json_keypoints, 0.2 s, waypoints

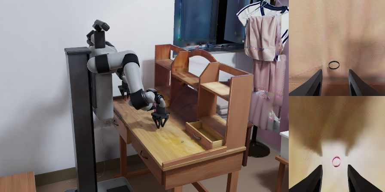R 299 -135 31, 0 0 -100, 94 33 0, 32. L 271 421 32, 0 13 -99, -100 1 0, 33. Camera -432 -1626 831, 36 87 -34, 92 -39 0
{"right": {"points": [299.3, -135.5, 150.6, 274.3, -144.1, 30.6, 323.8, -126.9, 30.5]}, "left": {"points": [270.3, 405.0, 150.4, 244.3, 421.2, 31.4, 297.4, 420.8, 31.6]}}

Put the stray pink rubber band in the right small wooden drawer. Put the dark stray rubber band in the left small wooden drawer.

{"right": {"points": [299.2, -135.2, 144.0, 274.1, -144.4, 23.9, 325.3, -126.4, 24.0]}, "left": {"points": [270.9, 406.9, 149.4, 244.4, 423.1, 30.3, 298.6, 422.4, 30.5]}}
